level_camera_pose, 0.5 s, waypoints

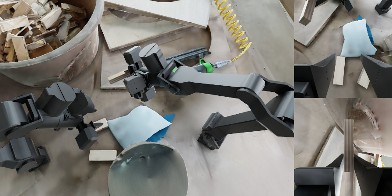R -57 603 349, -68 61 41, -32 -75 58, 14. L -152 588 178, 56 79 24, 50 -9 -86, 51. Camera 715, 2 92 39, 100 -2 0
R486651337432561541468425558014 L462647295556579524550491414051

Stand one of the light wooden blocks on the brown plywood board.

R488656347449581530493461592000 L459655281552585511524497403052
